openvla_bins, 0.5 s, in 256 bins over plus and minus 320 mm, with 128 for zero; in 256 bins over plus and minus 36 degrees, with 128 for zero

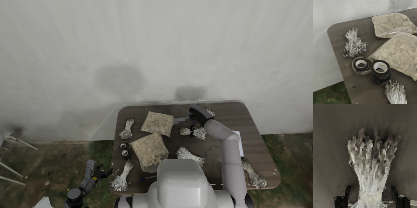R 283 224 1311, 12 64 76, 20 -77 61, 68. L -321 408 1047, 31 -23 92, 94 25 -25, 70. Camera 1185, -3 -63 -78

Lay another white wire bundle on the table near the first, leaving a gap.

128 128 128 128 127 129 0 128 128 128 128 128 128 255
